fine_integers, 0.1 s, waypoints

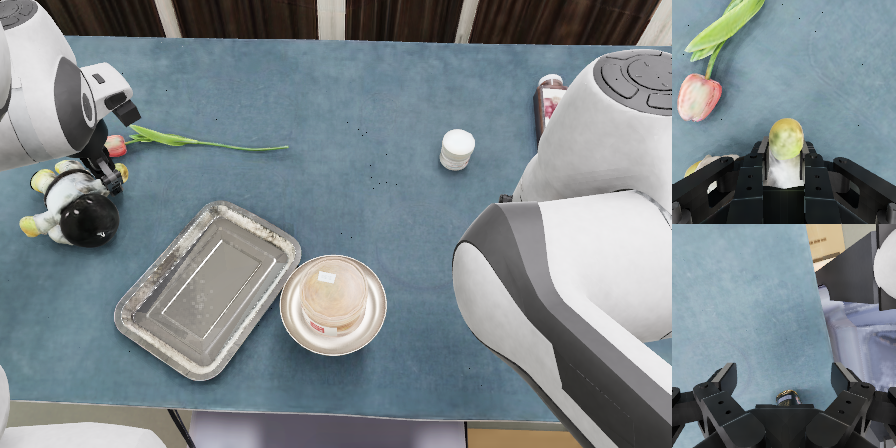R 271 -162 221, -1 0 -100, -99 16 1, 85. L 464 419 49, 0 0 -100, -66 -75 0, 23. Camera 3 -3 811, 49 6 -87, 12 -99 0
27057,-16207,22112,20273,-23920,-94,8451,46421,41894,4860,-29345,11121,-36,2289

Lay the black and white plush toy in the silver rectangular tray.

27099,-16196,22113,20358,-24030,-119,8495,46129,41807,9803,-30038,9201,41,0
